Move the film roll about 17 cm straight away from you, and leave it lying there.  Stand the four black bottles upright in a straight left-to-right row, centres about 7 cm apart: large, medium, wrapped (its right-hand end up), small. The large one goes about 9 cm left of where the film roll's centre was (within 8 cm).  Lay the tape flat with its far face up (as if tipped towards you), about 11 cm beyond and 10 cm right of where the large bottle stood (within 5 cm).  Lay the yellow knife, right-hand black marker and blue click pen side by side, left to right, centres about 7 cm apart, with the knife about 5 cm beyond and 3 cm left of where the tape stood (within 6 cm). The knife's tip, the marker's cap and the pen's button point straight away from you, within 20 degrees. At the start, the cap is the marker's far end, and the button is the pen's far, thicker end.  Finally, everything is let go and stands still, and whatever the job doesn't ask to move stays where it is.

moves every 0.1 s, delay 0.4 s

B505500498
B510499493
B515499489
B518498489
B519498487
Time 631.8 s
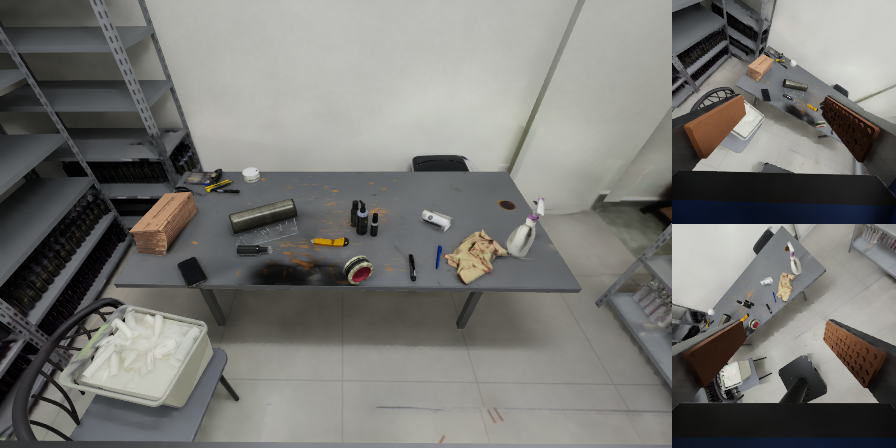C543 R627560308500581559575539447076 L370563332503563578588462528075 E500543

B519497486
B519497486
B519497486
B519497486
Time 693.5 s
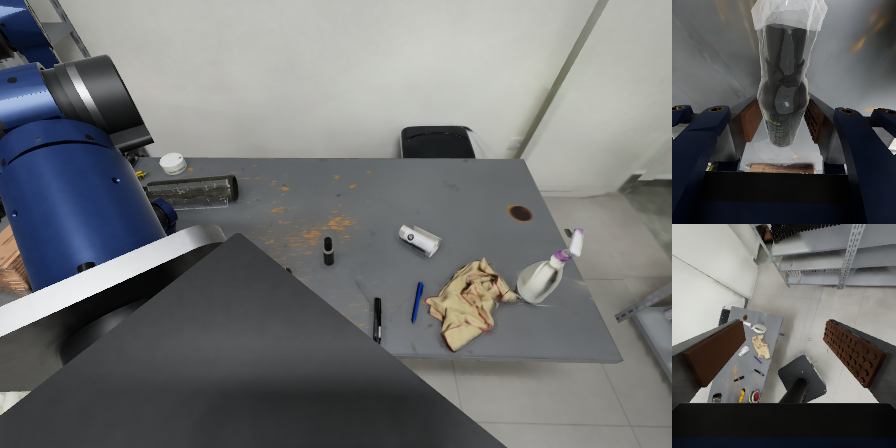C552 R645528212537581546525539411076 L380708372467594510469499405038 E540552

L556484520498538491490
L553481512498539492490
L546479506498541494490
L538478500499542495490
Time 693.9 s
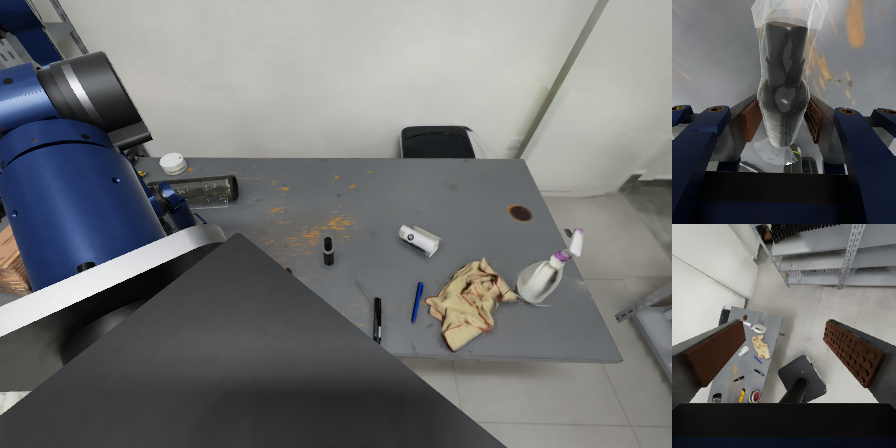C552 R645528212537581546525539411076 L405705385491598517427505432038 E540552

L528478495499541497490
L517479492499542499490
L508480491499541501490
L499481490500539503490
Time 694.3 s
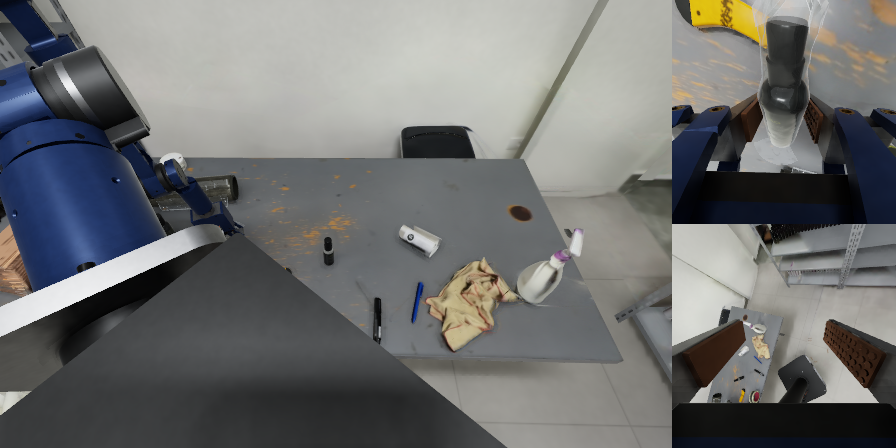C552 R646528212537581546525539411076 L426697387511599511401512489038 E540552

L490482492500536504490
L483484495499534505490
L479486497500531506490
L477487500500528507490
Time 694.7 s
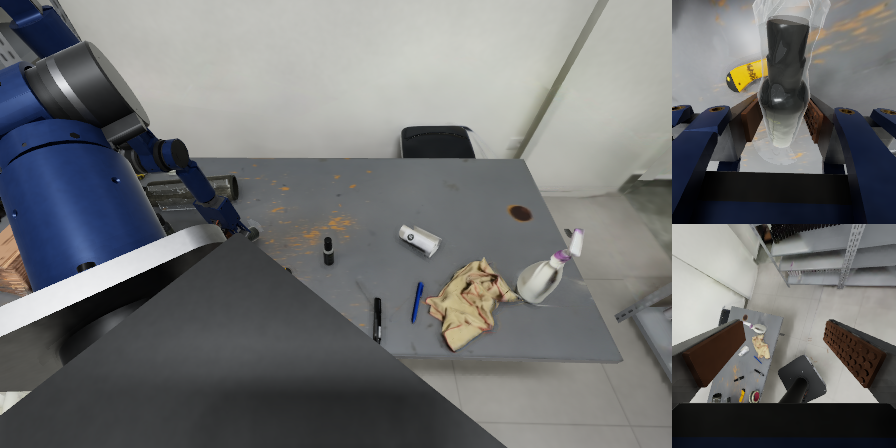C552 R646528212537581546525539411076 L430688381514599500415512551038 E540552

L476487501500524507490
L479489504500520506490
L482491504499515505490
L487493504500511503490
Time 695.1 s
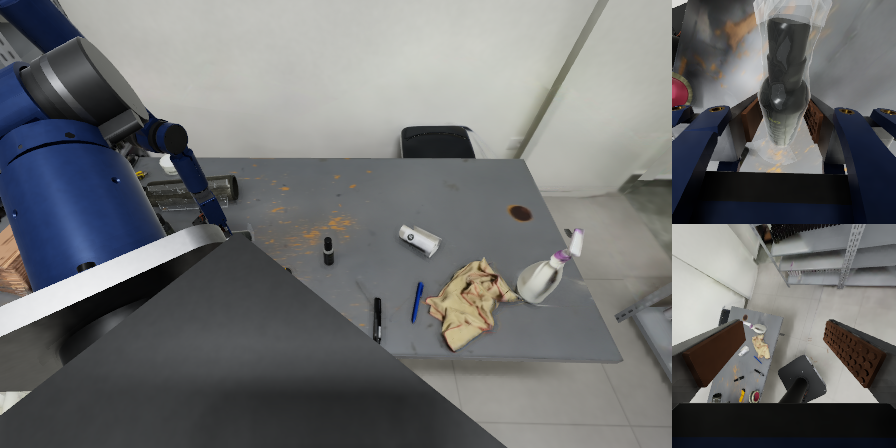C552 R646528212537581546525539411076 L421682379503600494448507585038 E540552

L492496502501506502490
L497499501
hold
hold
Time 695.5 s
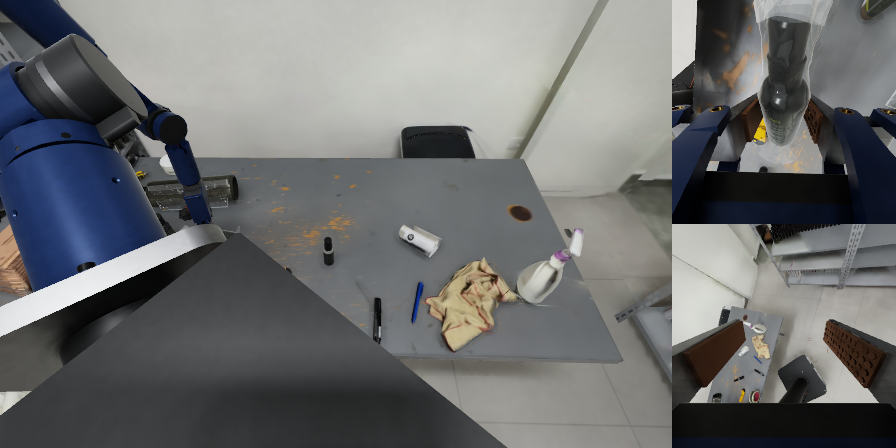C552 R646528212537581546525539411076 L413678380494600494470504595038 E540552

hold
hold
L498502499499501501490
L491509495496503503490
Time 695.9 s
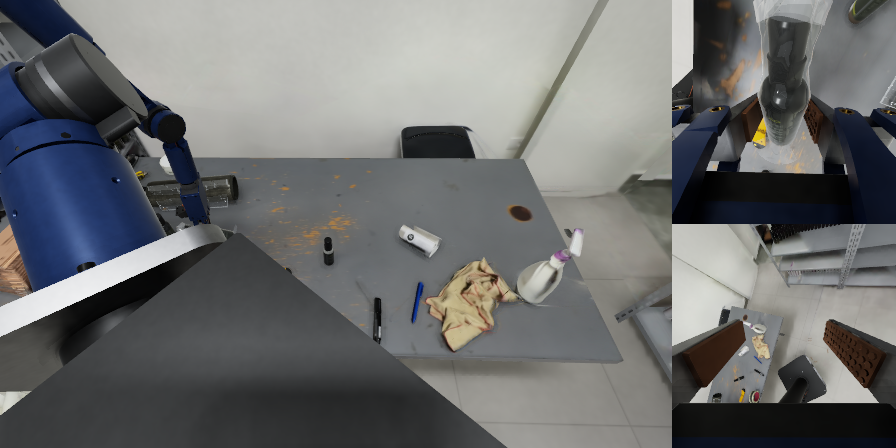C552 R646528212537581546525539411076 L412677380493600494472503596038 E540552

L482517492494506507490
L474524490493509511490
L468528492492511513490
L462530496492512517490
L460529503494513520490
L463527511496514521490
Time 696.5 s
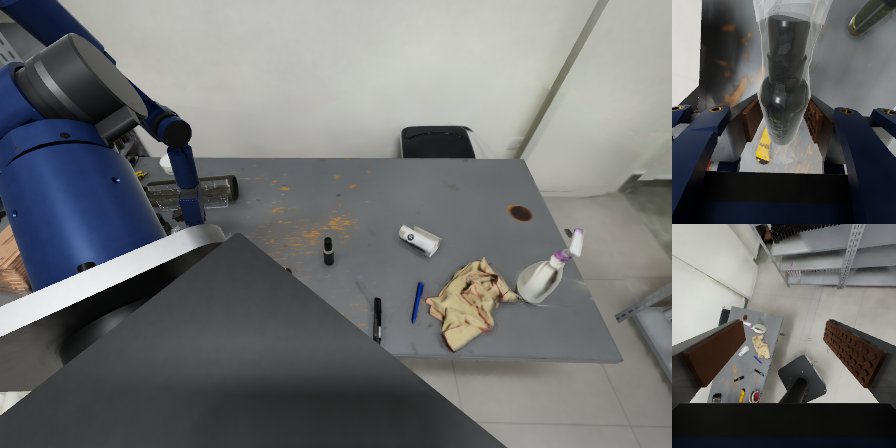C552 R646528212537581546525539411076 L404684377481597488480508598038 E540552

L467522520499514522490
L474517527502515522490
L483511531505514521490
L494506531507512519490
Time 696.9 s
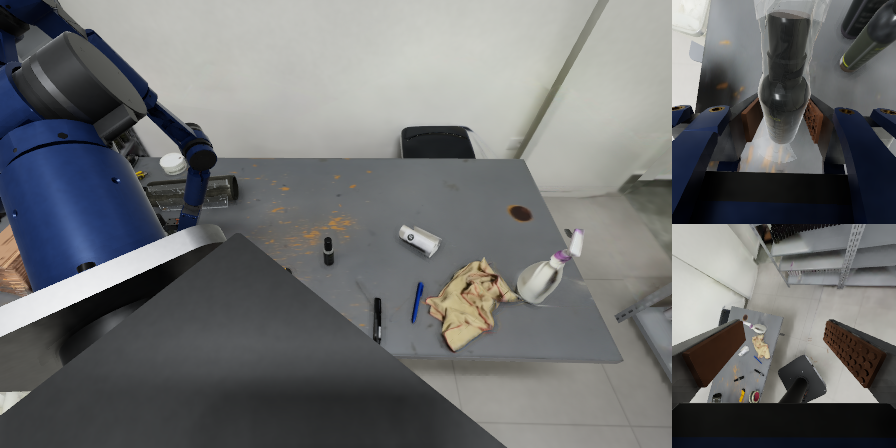C552 R646528212537581546525539411076 L384695379449585486495514599038 E540552

L502501529508512517490
L507498524508510513490
L509498518506507509490
L507499510504504505490
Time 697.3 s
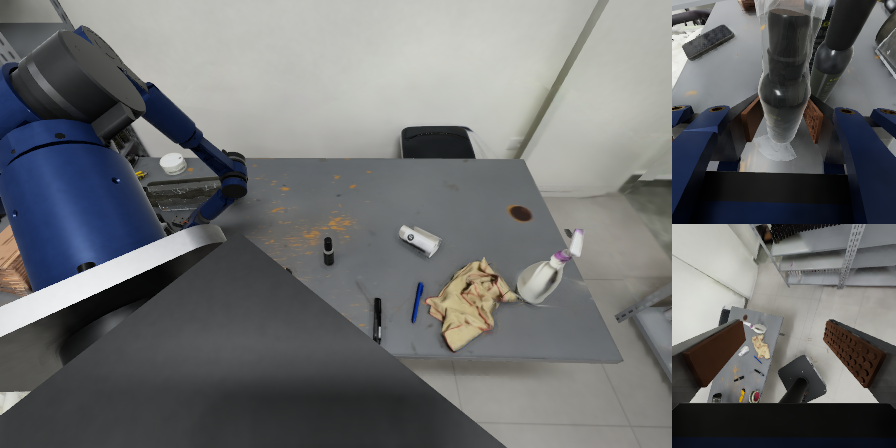C552 R646528212537581546525539411076 L375699393423563504512508599038 E540552

L504500502
hold
hold
hold
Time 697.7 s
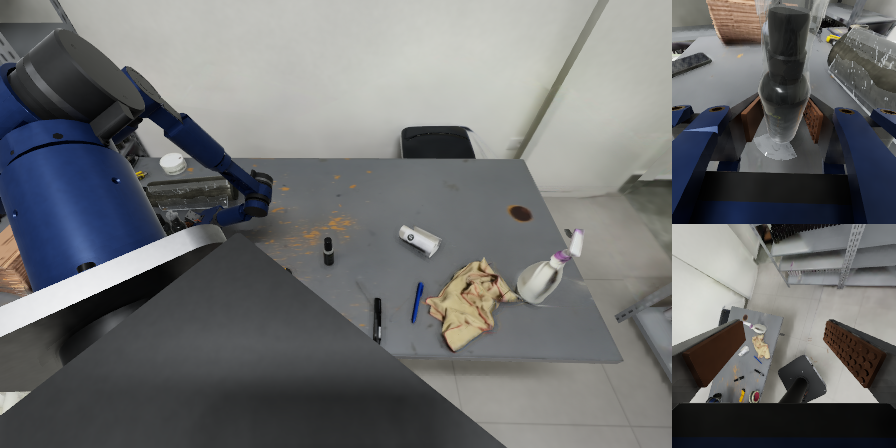C552 R646528212537581546525539411076 L378698401415550519522500597038 E540551

hold
L500506500
L500512501
L501514500499499500490
L500508499
L500504499
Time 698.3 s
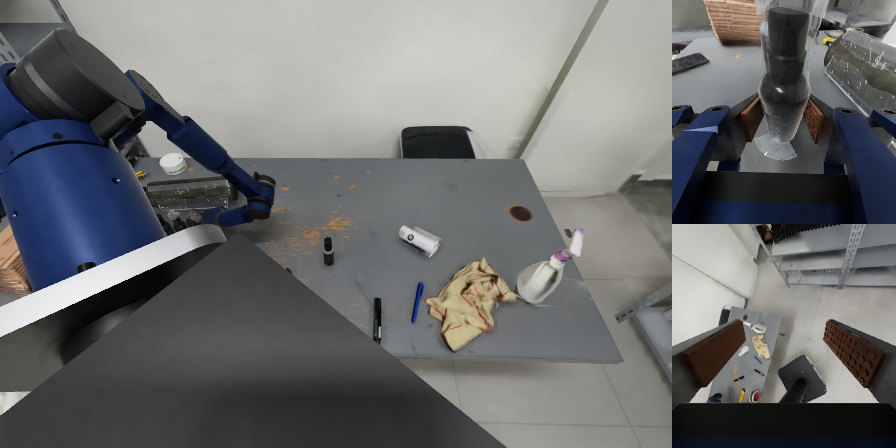C552 R646528212537581546525539411076 L378699401415550520522500597038 E540551

L500504500
L500504500
L500503499
L500501500500500500517
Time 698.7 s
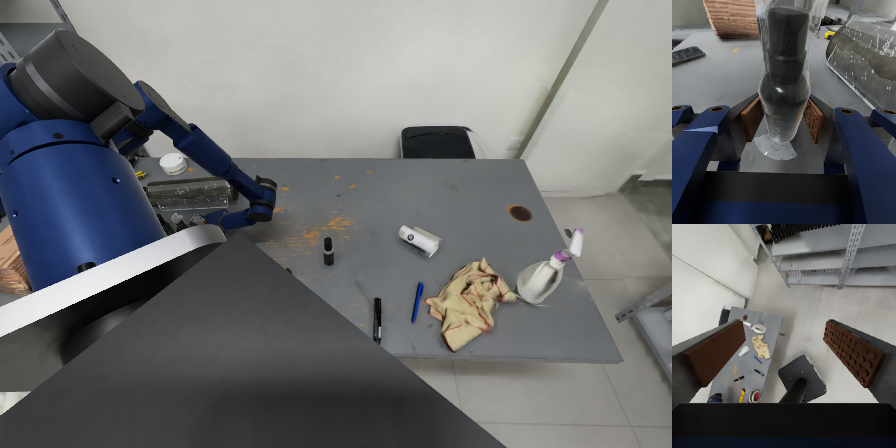C552 R646528212537581546525539411076 L378703402415550519522500598038 E540551

L501501500500500500517
L501501500500500500516
L500500500500500500506
hold
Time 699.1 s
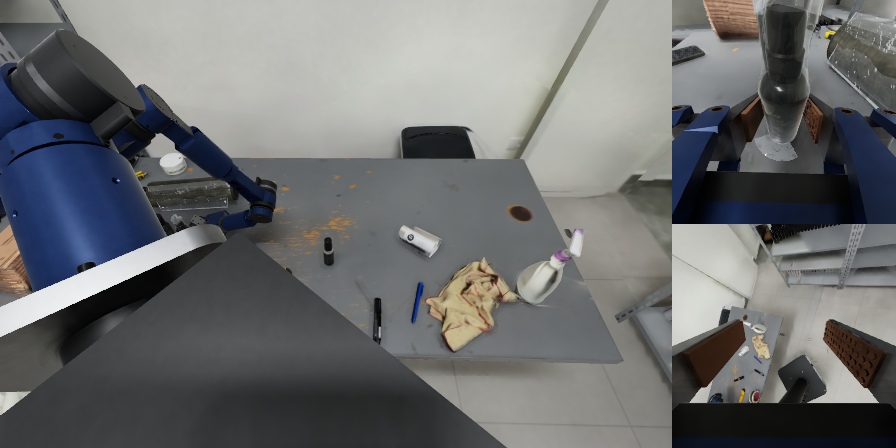C552 R646528212537581546525539411076 L378704402415549519522500598039 E540551

hold
hold
L504496499
L509492498
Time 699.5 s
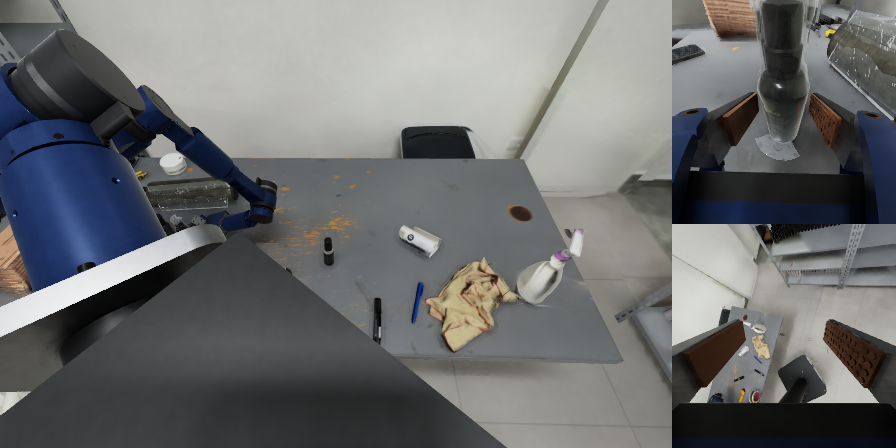C552 R646528212537581546525539411076 L378704402415550519522500598054 E540551

L511491498
L510491498
L510491498
L510490499
L508493499
L507493499500500500509
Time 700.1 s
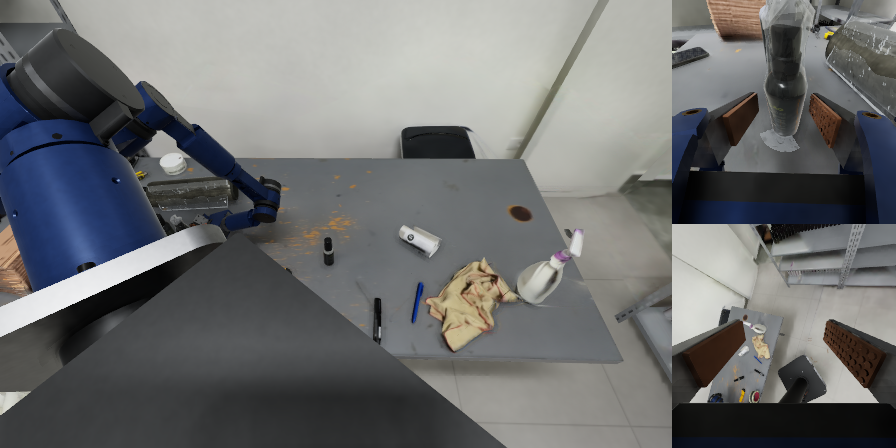C552 R646528212537581546525539411076 L382701400415549519522501598054 E540551

L509491498500500500509
L509492498500500500506
L505496500
hold
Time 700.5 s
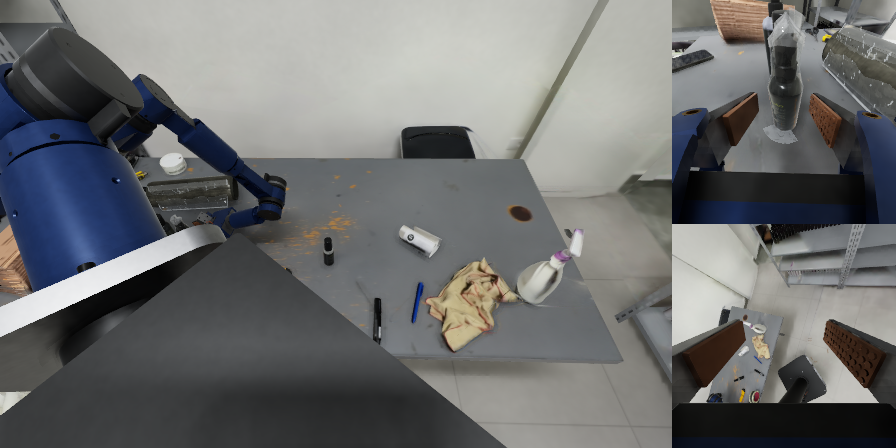C552 R646528212537581546525539411076 L386697399415549519522501598056 E540551

hold
hold
L520501502499504499500
L571499509495514496500
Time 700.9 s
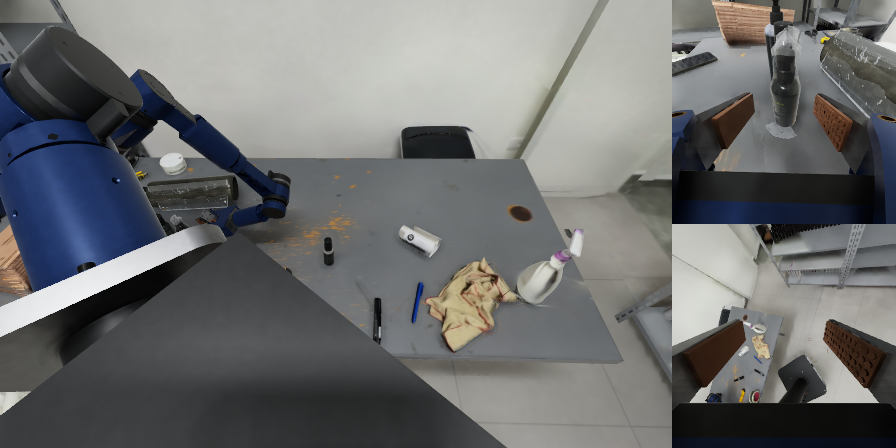C552 R646528212537581546525539411076 L388695399415549519522501598061 E540551

L629492513492525493500
L663477512494532492500
L665460506497533494500
L638454500499529495500
L587466497501519496500
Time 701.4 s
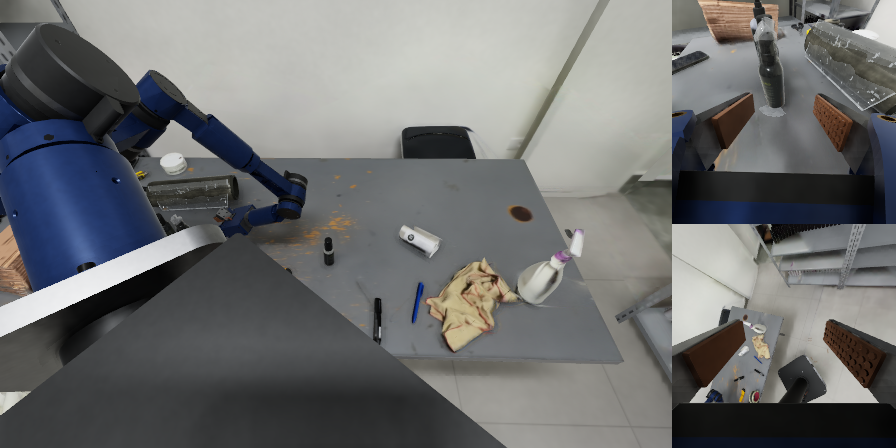C552 R646528212537581546525539411076 L417693403422555531541506591061 E540551

L534486498501507499500
L506498499
hold
hold
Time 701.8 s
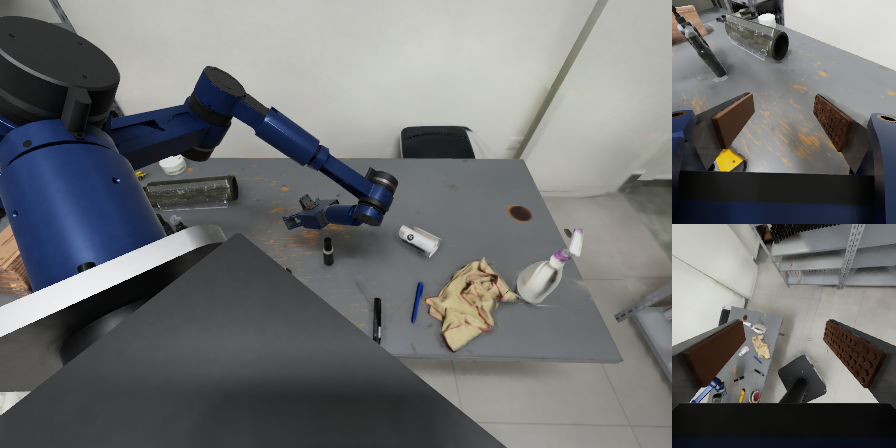C552 R645528211537581546525539411076 L475677403446561558575504566061 E540551

hold
L504504497500501500500
L513516491500503499500
L524529481501506499500
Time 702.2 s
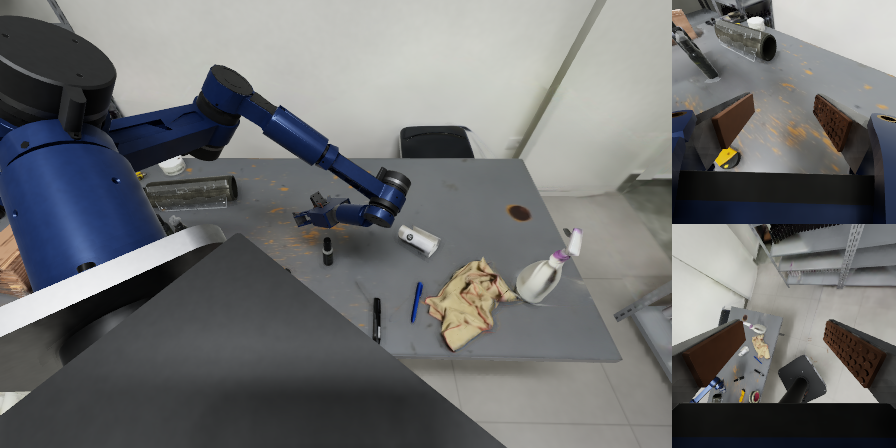C552 R646528212537581546525539411076 L475676404446560558575504566061 E540551

L531538469501508499500
L534542459500508499500
L533541454500508499500
L528535454500508498500
L521525459499507498500
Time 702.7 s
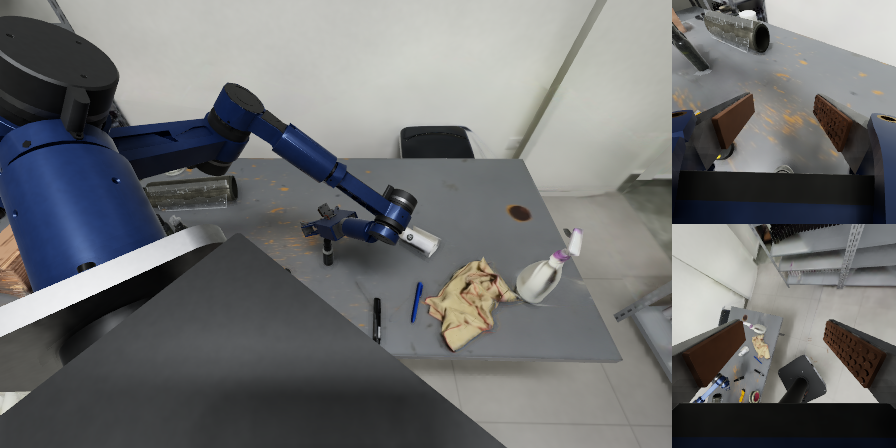C552 R646528212537581546525539411076 L484687396451560563580502559061 E540551

L512514473499504500500
L504505490
L501501497
hold
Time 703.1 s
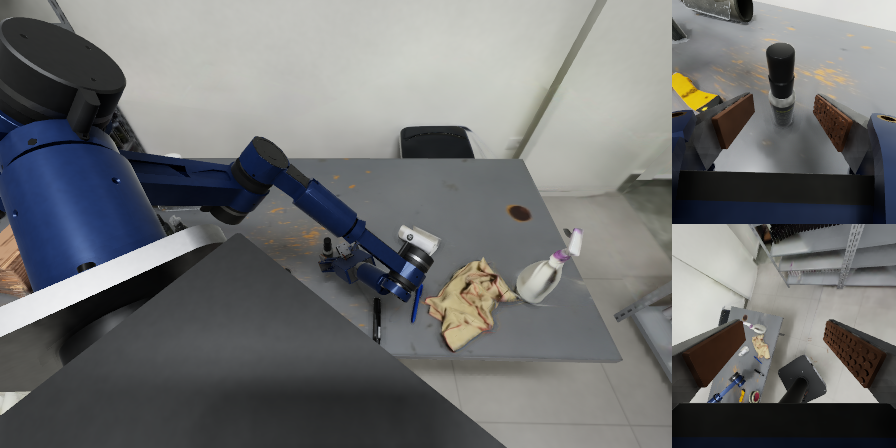C552 R646528212537581546525539411076 L497702378461561568587500550061 E540551

hold
hold
L497502505
L495504510
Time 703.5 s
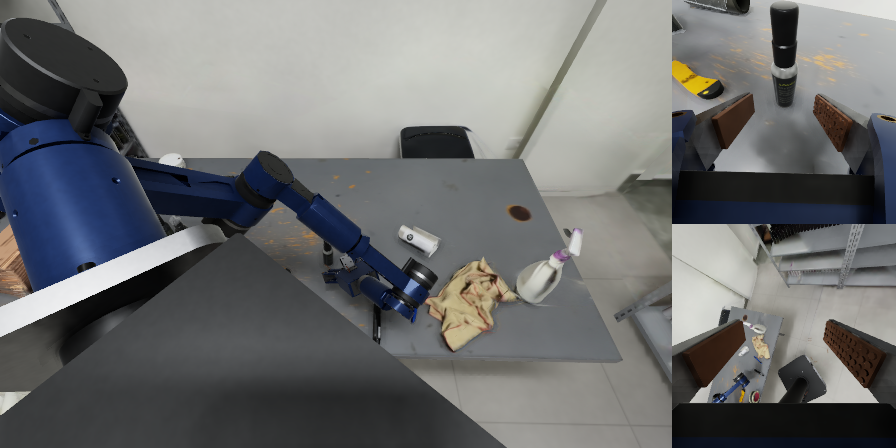C552 R646528212537581546525539411076 L498703376461561569587501549061 E540551

L494504512
L493504512
L495503507
L496503507
L495504510
L493503512501500499500
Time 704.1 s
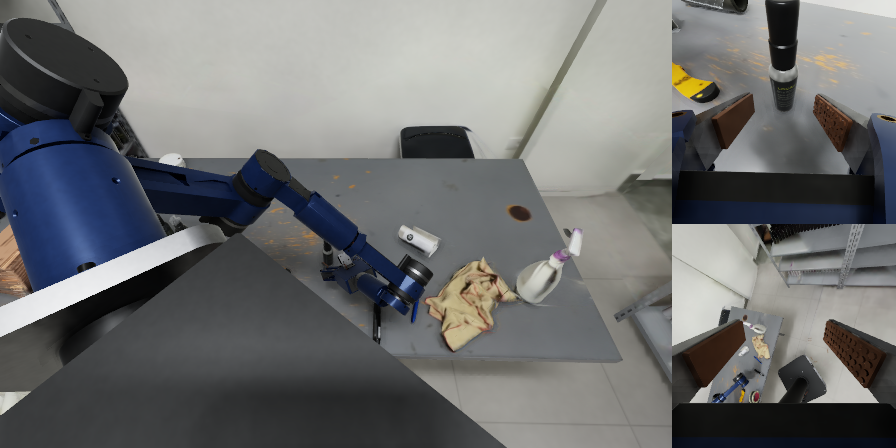C552 R646528212537581546525539411076 L496705380461561569587501549061 E540551

L493503511
L496503507
L497502505
L497501505
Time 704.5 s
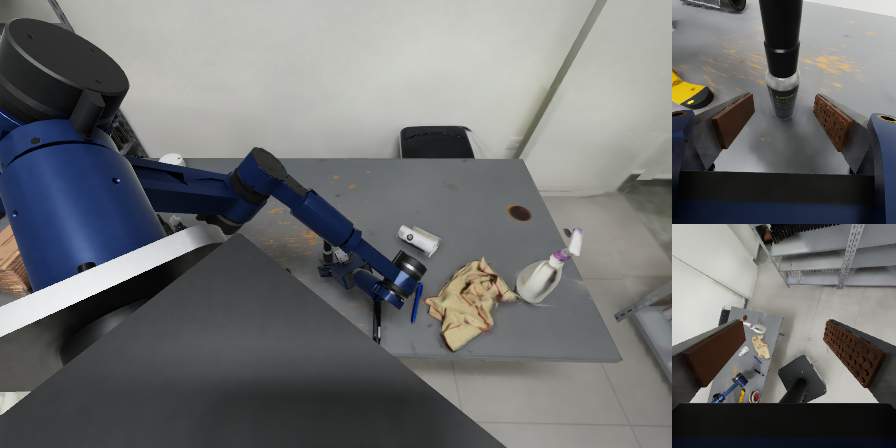C552 R646528212537581546525539411076 L493707384462561569587500549061 E540551

L498501503500500500460
L500500501500500500460
L500500500500500500460
L500500500500500500469
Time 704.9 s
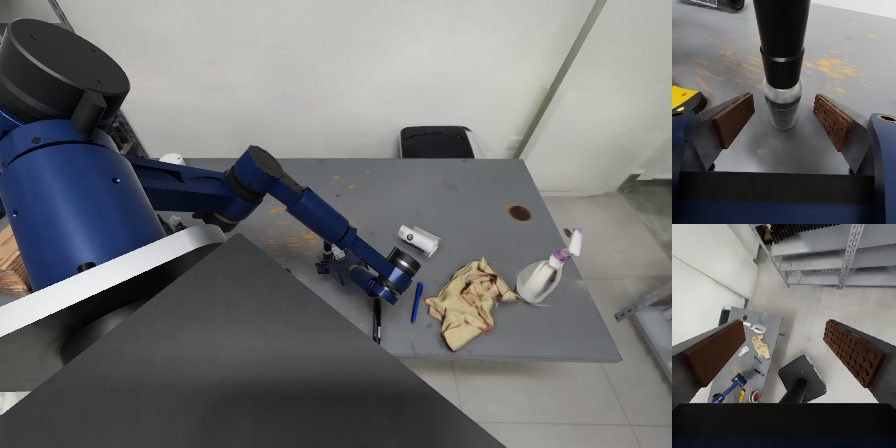C552 R646528212537581546525539411076 L492708386462561569587499549061 E540551

L500500500500500500470
L500500500500500500470
L500493500
L500488500
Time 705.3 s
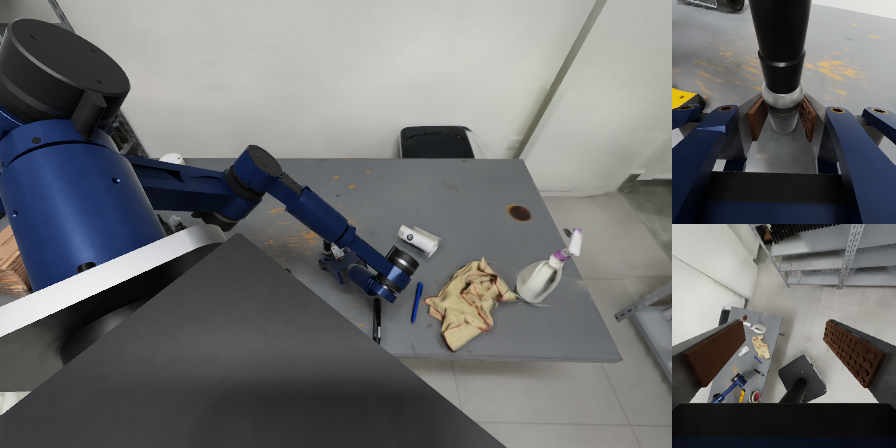C552 R646528212537581546525539411076 L492708387462561569587499549031 E540551

L501487500
L500486501
L500486501
L500486501
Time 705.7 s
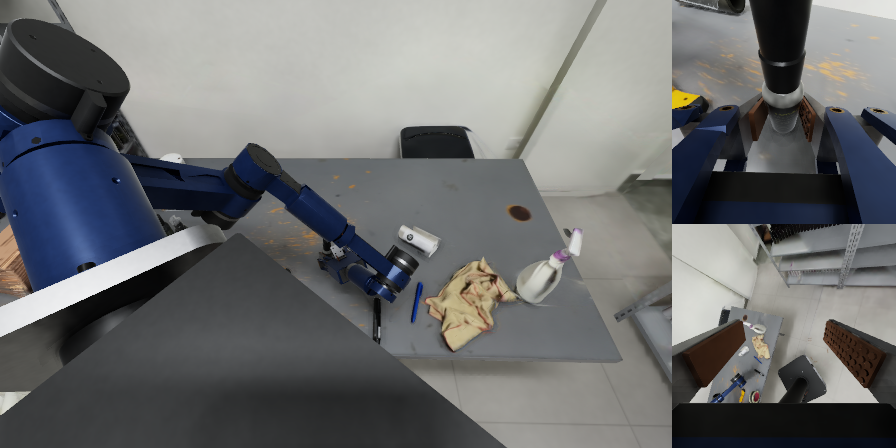C552 R646528212537581546525539411076 L491706387462561569587500549031 E540551

L500488500
L500494501
hold
hold
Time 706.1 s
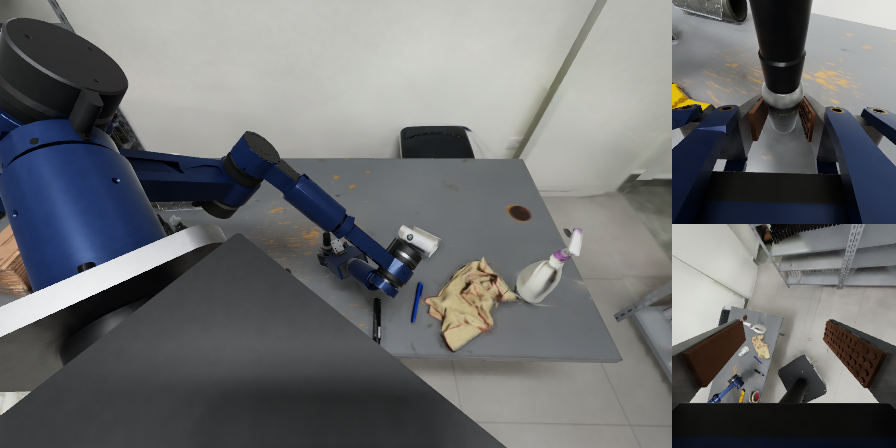C552 R646528212537581546525539411076 L491700387462561569587500549031 E540551

hold
L492502502499498501490
L470507509498492502490
L442511517497483504490
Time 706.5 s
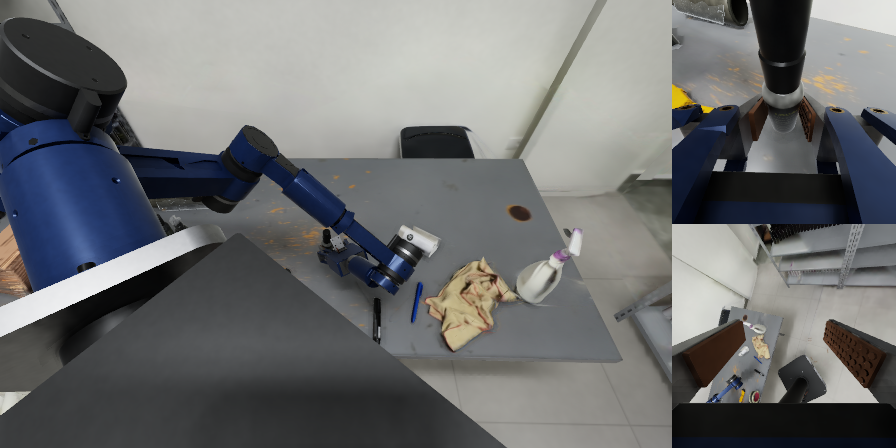C552 R646528212537581546525539411076 L491698387462561569587500549031 E540551

L417512520496475505490
L401509520497470505490
L394504517498466505490
L394499511500463503490
L401493507502462501490
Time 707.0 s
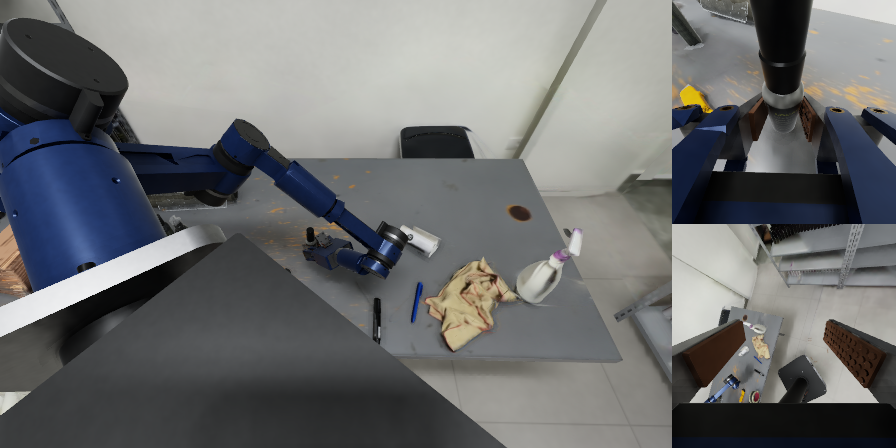C552 R646528212537581546525539411076 L469703392444562555573507568031 E540551

L413488504504463501490
L427486505506467500490
L443486505506473499490
L460488505506480499490
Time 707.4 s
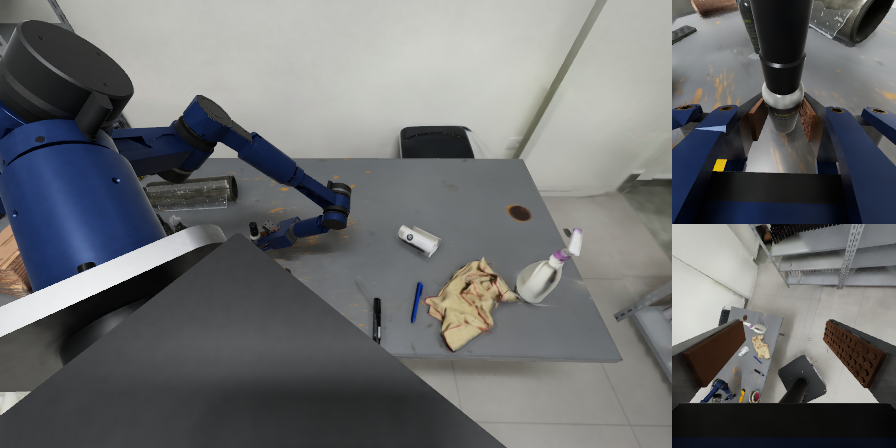C552 R646528212537581546525539411076 L425703396422560515527510596031 E540551

L477493504504489500490
L491497502501496500490
L498499500
hold
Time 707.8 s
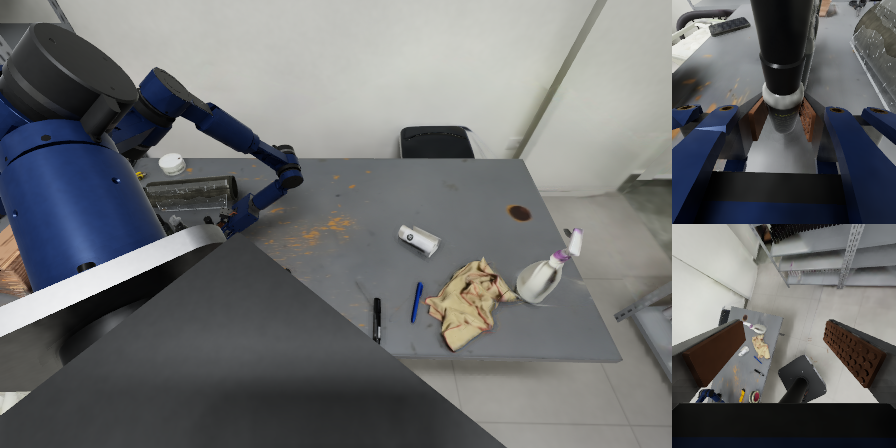C552 R646528212537581546525539411076 L400698398422561487485502599031 E540551

hold
hold
L500506501
L500512501
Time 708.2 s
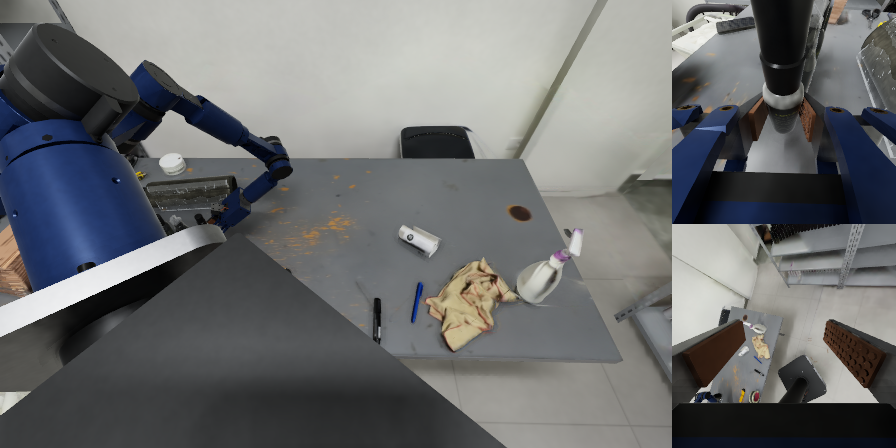C552 R646528212537581546525539411076 L397697398423562485481500598031 E540551

L500514499
L500514499
L500513500500500501490
L500512499
L501509499
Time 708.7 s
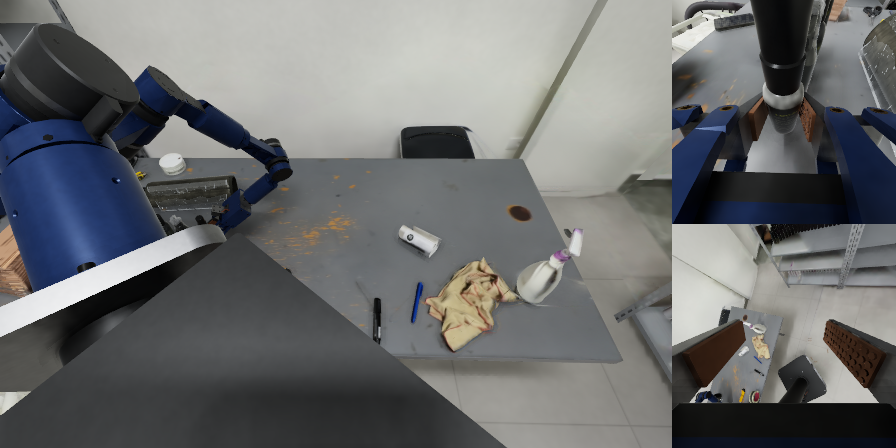C552 R646528212537581546525539411076 L397701399423562485481500598031 E540551

L500506499
L500504499
L500503500
L500502500500500500517
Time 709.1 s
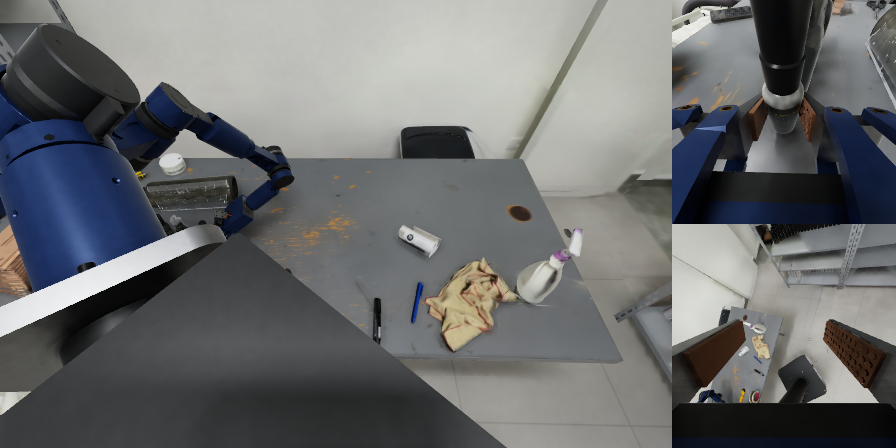C552 R646528212537581546525539411076 L397706399422561485481500598031 E540551

L500501500500500500517
L500500500500500500515
L500500500500500500505
hold
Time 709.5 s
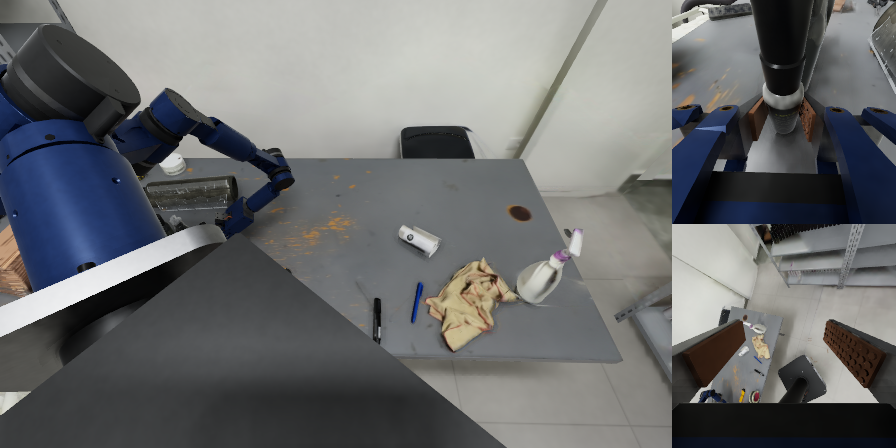C552 R646528212537581546525539411076 L397707399422561485481500598031 E540551

hold
hold
L505496500
L509492501
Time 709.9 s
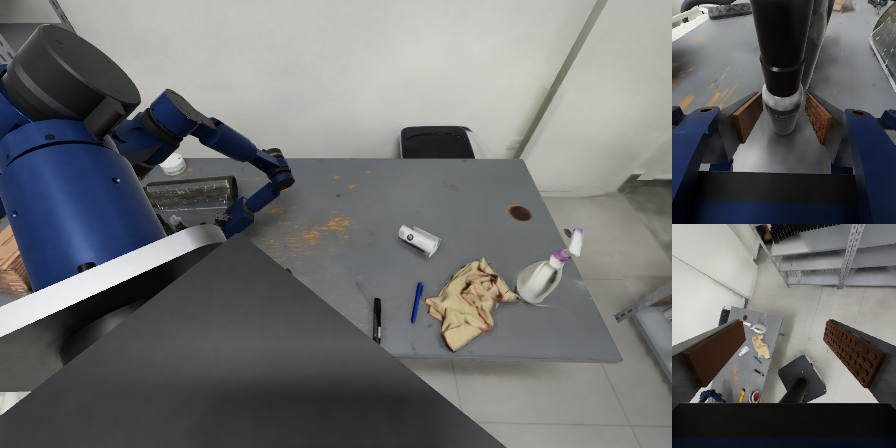C552 R646528212537581546525539411076 L397707399422561485481500598046 E540551

L511491502
L511491502
L510492502
L510492502
L511492502
L511491503
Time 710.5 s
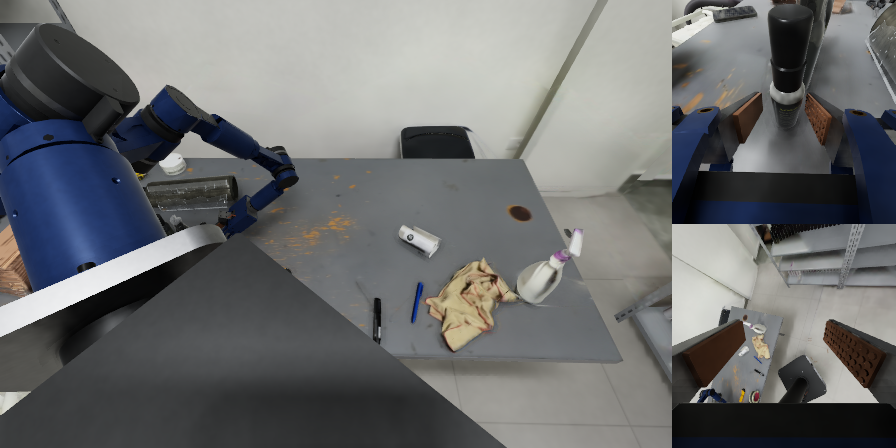C552 R646528212537581546525539411076 L401704399422561485481500598046 E540551

L511491503
L510492502
L511492502
L511492502
